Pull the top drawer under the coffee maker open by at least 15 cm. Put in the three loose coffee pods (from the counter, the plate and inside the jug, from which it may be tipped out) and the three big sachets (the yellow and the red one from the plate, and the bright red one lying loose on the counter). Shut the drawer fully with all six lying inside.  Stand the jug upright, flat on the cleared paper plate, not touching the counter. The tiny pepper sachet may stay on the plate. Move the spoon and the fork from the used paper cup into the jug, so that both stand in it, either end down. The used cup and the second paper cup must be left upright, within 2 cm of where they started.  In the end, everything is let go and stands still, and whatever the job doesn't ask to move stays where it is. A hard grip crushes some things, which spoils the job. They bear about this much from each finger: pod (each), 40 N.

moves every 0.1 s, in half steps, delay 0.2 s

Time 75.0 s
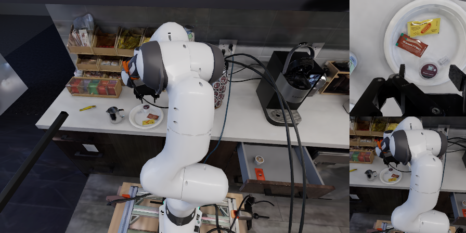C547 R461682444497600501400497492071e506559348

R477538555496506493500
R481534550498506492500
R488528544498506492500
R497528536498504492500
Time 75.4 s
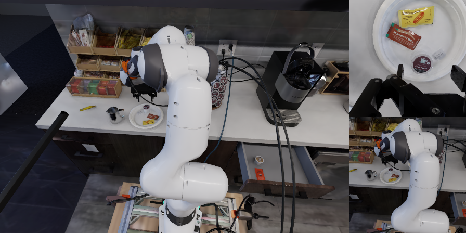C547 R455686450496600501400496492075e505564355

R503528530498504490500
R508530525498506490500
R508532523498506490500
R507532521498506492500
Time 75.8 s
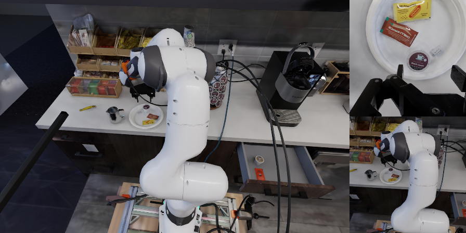C547 R453689452496600500400496492075e504567358

R507528521500504492500
R508522523500504492500
R506516523500504492500
R506514525502506491500
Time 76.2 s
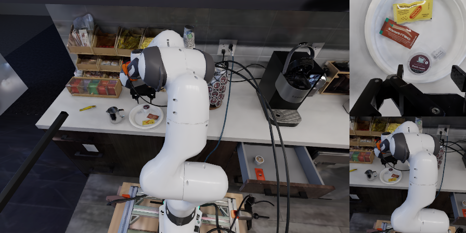C547 R453691452496600499400496492075e504568359

R506514523502506491500
R508514523500506492500
R505512519500504494500
R503508514
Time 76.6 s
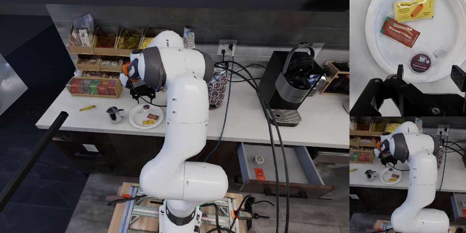C547 R454692453498600500400498493075e504569360

R502504508
hold
hold
R501496496
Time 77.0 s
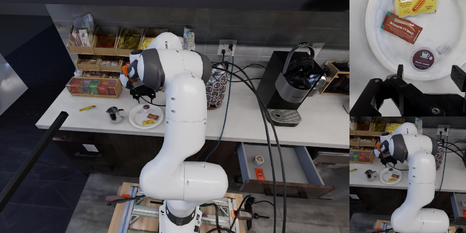C547 R454693455500600500400500494075e503571362

R501498496
R501498496
R501498496
R501498496
R501498496
R501498496
R501498496
R501498496
R501498496
R501498496
R501498496
R501498496
R501498496
R501498496
hold
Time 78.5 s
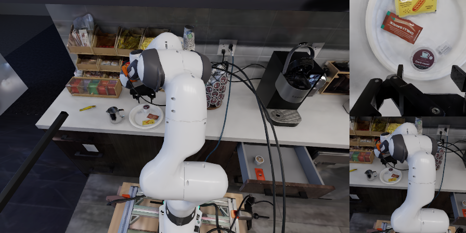C547 R454693455500600500400500494075e503571362

hold
hold
hold
hold
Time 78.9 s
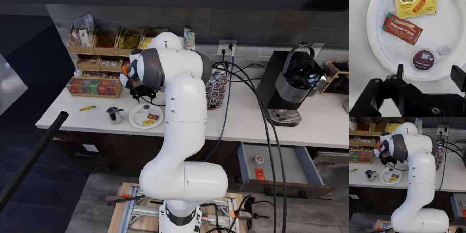C547 R454693454501600500400501494075e503570361

hold
R499522502
R498540500
R498550500
R498556507
R497556511
R495550514
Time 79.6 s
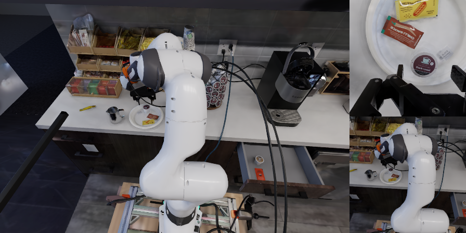C547 R455696453500600499400500494075e503571362

R493544514
R493538514
R493534514
R494532516
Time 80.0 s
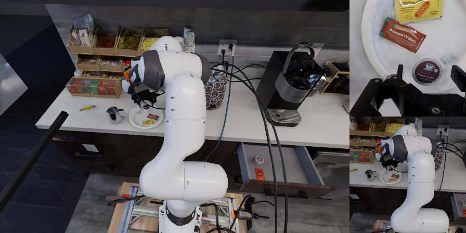C547 R455702452500600499400500493075e503573364

R494534516
R494530516
R494526516
R494520516
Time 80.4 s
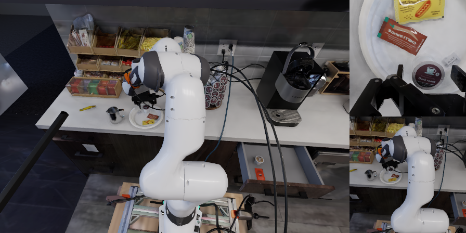C547 R455704452500600499400500493075e502574365

R494516518
R494514516
R495510514500500500460
R497506511500500500460
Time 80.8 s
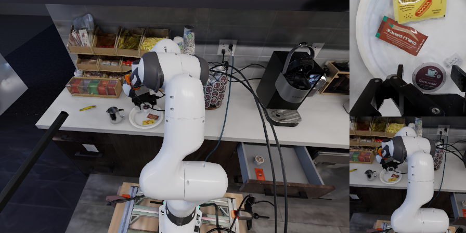C547 R455706453500600499400500494075e502575366

R500502506500500500460
R501498504500500500460
R502498500500500500460
R501498498500500500460
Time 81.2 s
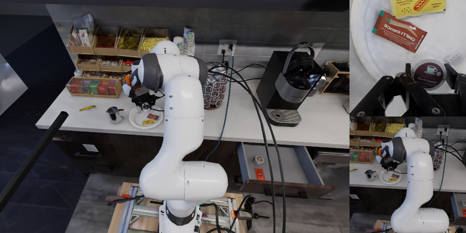C547 R454707455500600500400500494050e501577367

R501498496498500500460
R501498496498500500460
R501498496498500500460
R501498496
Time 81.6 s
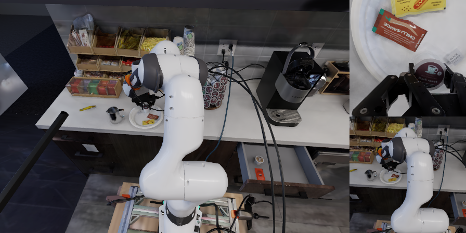C547 R454707455500600500400500494045e501577367

R501498496
R501498496
R501498496
R501498496
R501498496
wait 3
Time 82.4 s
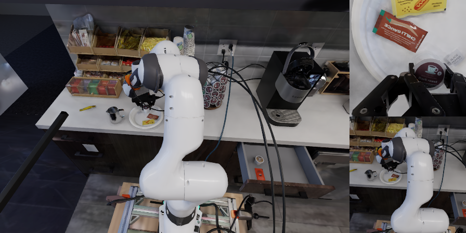C547 R454707455500600500400500494045e501577367

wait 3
R501472498
R501446498
R525422475
R548408451
R569428429
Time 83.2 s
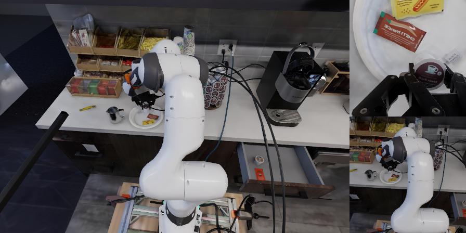C547 R454704454499600499400499495045e502575365

R581454412501498498490
R584478405
R562492425
R557496430
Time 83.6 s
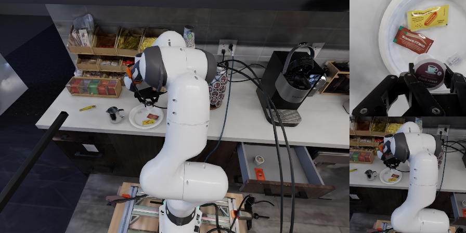C547 R462695448500600498400500496045e505566358

R557494432507500502490
R565492430507500502490
R556490443507500502490
R560488442506498500490
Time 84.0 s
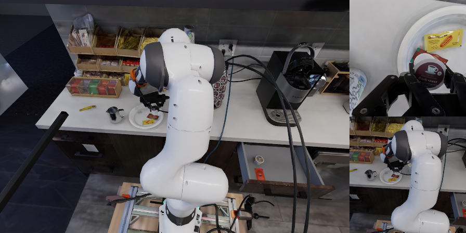C547 R471695438500600497400500497045e508560351

R562488441506498500490
R568490436506498500490
R555490447509498502490
R559490448509498502490
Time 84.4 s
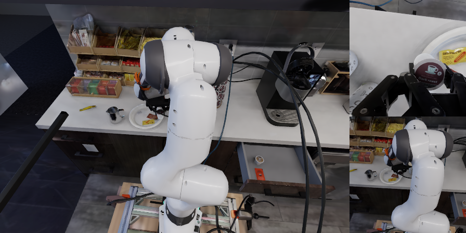C547 R480695430500600496400500498045e509556344

R563490445509498502490
R570492441508498500490
R558492453508498500490
R561492454508498500490
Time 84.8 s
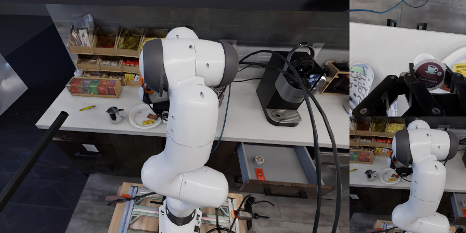C547 R489695422500600496400499498045e510552337

R567490453508498500490
R576492450510498500490
R565492461510498498490
R568492460510498498490
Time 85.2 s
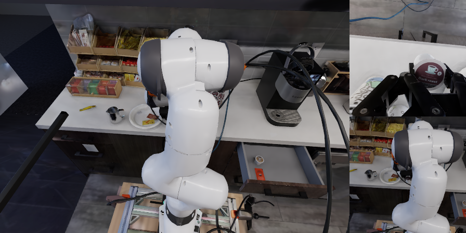C547 R498695414499600496400499499045e511550332

R572492459510498498490
R582494455508500498490
R570494466508498498490
R572494468510498498490
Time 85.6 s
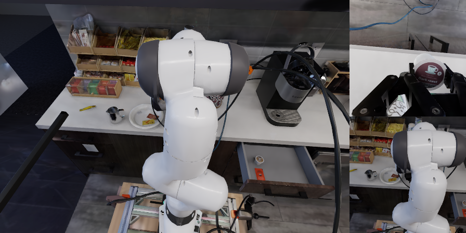C547 R508695408499600496400499500045e511548327

R575496469510498498490
R583498463510498498490
R569498471508498498490
R574498473508498498490
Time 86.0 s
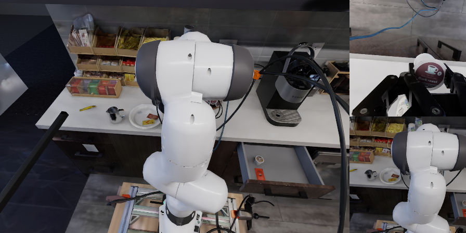C547 R518696402499600496400499500045e511547323

R578498474510498498490
R588500474510498498490
R573500480510498498490
R576502481508498498490
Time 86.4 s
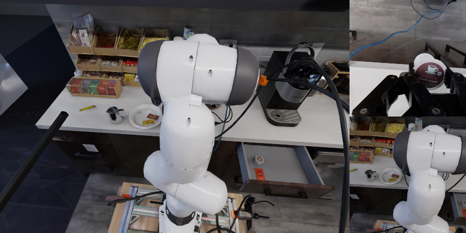C547 R529697397499600496400499501045e513547321

R578504483507498496490
R590506482507498496490
R575506488507498496490
R580512488507498496490
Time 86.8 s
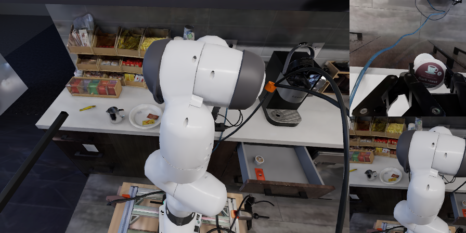C547 R540697393498600497400498502045e515547320

R584516491505496497490
R595520493505496497490
R582518498505496497490
R587522503505496497490
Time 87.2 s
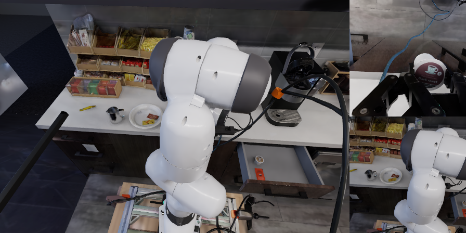C547 R549698389498600498400498503045e517547320

R592524506505496497490
R602526505503496495490
R588524507503496495490
R592526506503496495490
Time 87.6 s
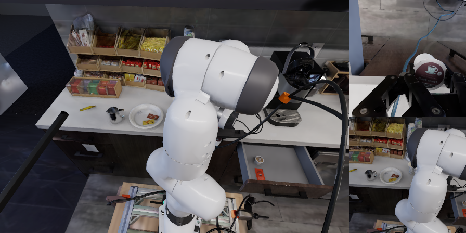C547 R561700386498600498400498504045e522548322

R596530505503496495490
R606532505503496495490
R590528505503496495490
R594530505503496495490
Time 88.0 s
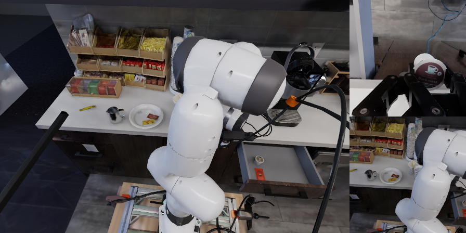C547 R572702385497600498400498505045e528550325

R596532505503496495490
R606536505503496495490
R592532506503496495490
R594534505503496495490
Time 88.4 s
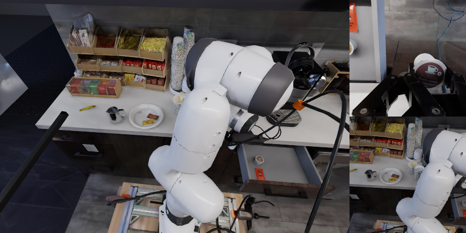C547 R582705384497600498400497505045e533552328

R596536505503496495490
R606538505503496495490
R590534506503496495490
R592536506
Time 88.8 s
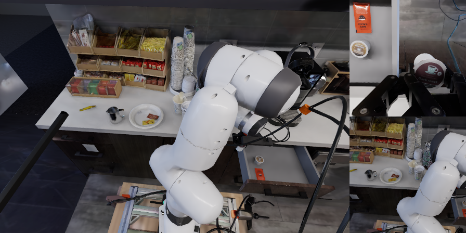C547 R593708383498600499400498506045e540556331

R594540505501498496490
R604542505
R588536505
R589538503
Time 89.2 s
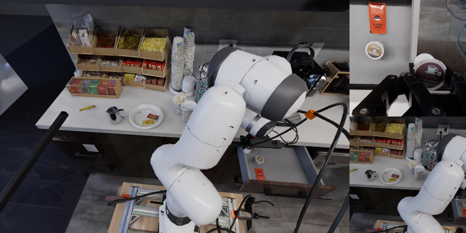C547 R606712382499600499400499506045e547561333

R594540504502498500490
R602542504
R587538503
R589540503
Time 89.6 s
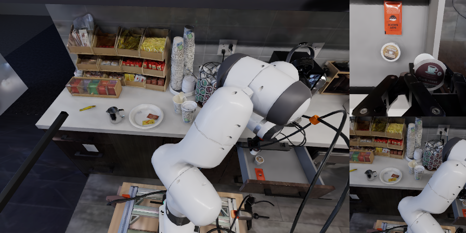C547 R617717381499600499400499507045e554567335

R592544504500498498490
R600546506
R586540505
R588546505
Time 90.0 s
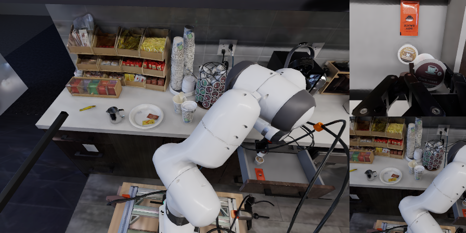C547 R629721380499600500400499507044e560573336

R592550504500498498490
R602554504
R586546505
R580560505
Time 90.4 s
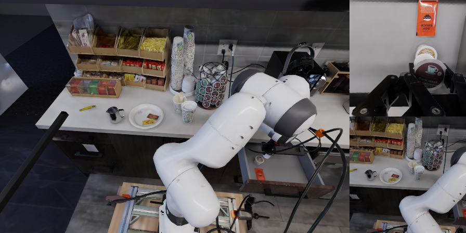C547 R639725380499600499400499508044e566580337

R573570504501498498490
R561566505
R551570506
R540568504
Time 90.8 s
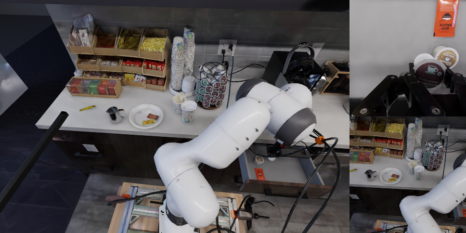C547 R648732380499600500400499509044e571588338

R532562506
R528552505
R526544506
R524538504
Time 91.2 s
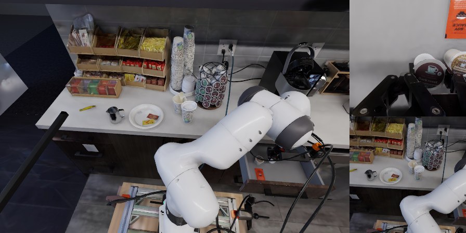C547 R651740380498600500400498509044e575596339

R521534503
R521528503
R521528501
R521528501
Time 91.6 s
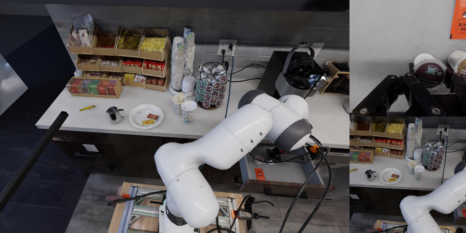C547 R652744380498600499400498509044e576600340

R519530501
R519528501
R519524501501496496490
R519518503501496496490
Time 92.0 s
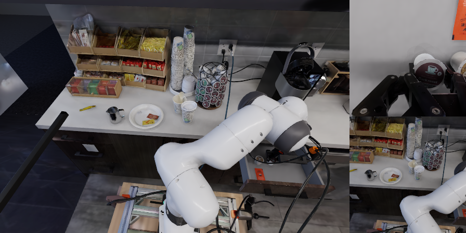C547 R652746380497600499400497509044e577602340

R519514503500496494490
R519512501500496494490
R517512502501496496515
R516512500501498496515
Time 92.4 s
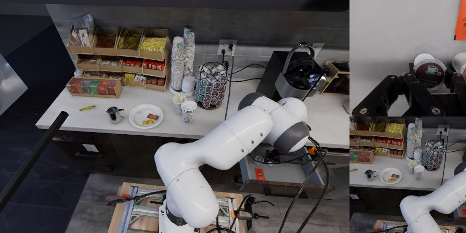C547 R652747380497600499400497509044e577603340

R513510501501498496515
R508506500501498496509
R502502501
hold
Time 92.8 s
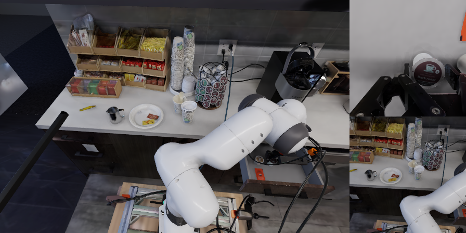C547 R654749380499600500400499508059e577605341

R498496500
R498496500
R496496501
R498496500
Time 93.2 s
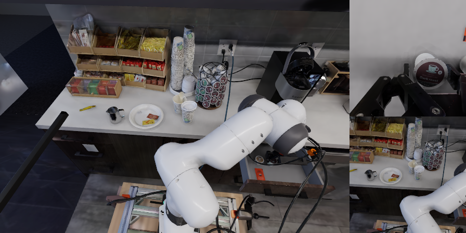C547 R655749381500600500400500507059e578605341

R498496499
R498496499
R498496499
R498496499
R498496499
R498496499
R498496499
R498496499
R498498499
R496498499
R495500497
R495500497
R495500497
R496500499
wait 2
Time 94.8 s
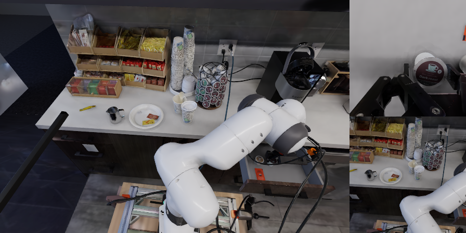C547 R655749381500600500400500507059e577605341

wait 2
R500472500
R500446500
R475410500500506500500
R446382499499510502500
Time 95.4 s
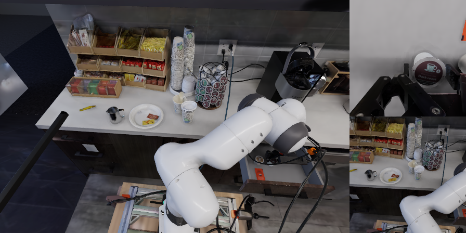C547 R654748381500600500400500507059e577605341

R417392496499514502500
R400410494497518503500
R390432490497520503500
R413456489499518502500
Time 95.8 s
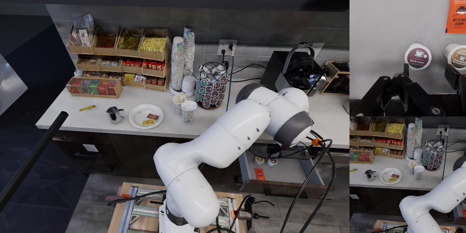C547 R650734382501600501401501510059e572592340

R418462492498518500500
R420462493500520498500
R417458496500522498500
R430462499500518498500
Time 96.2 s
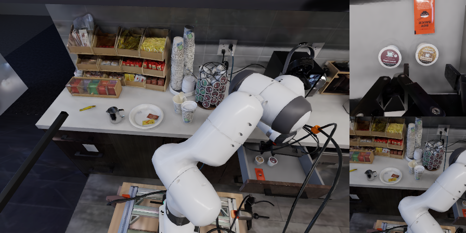C547 R636727381499600500402499518059e564580341

R428458501500518498500
R425458504501520496500
R419456506501522496500
R432462507501518498500
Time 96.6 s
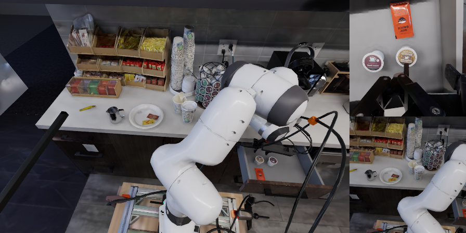C547 R625722381498600499403498526059e557573340

R430460507500518498500
R428458508501518498500
R422456509501520496500
R434462510501518496500
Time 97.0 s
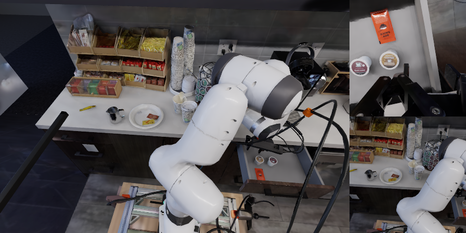C547 R613717382498600499406498533059e550566339

R431462513501518496500
R429460513501518498500
R423458515501518498500
R438464515501514496500
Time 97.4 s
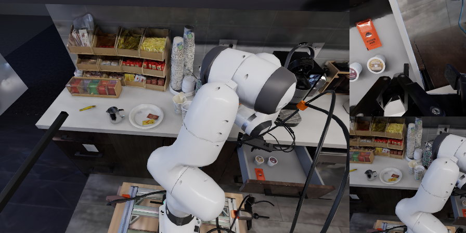C547 R603713382498600499408499540059e543561338

R436462518501514496495
R433462519501516496495
R426460518501516496500
R442466516500512494500
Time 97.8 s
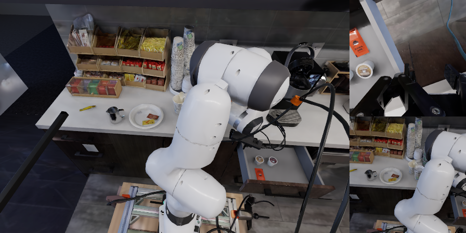C547 R589709384497600500412498547056e535556334

R440464517500514494500
R437464520500514494500
R428462524500516494500
R442466523501514496500
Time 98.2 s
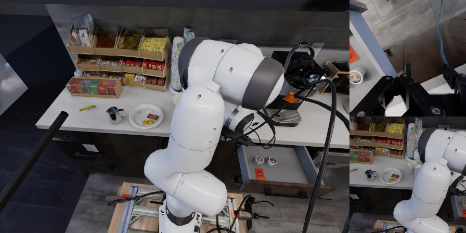C547 R579705386497600500415498553054e529552331

R438466524501514496500
R434466527501514496500
R425466529499516496500
R437470528499514496500
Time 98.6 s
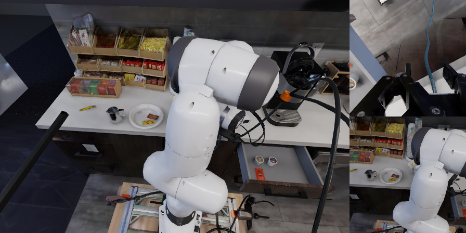C547 R567702388498600500420498559054e524549326

R433470529499514496500
R431470529497514497500
R421470532497514497500
R435474530497512497500
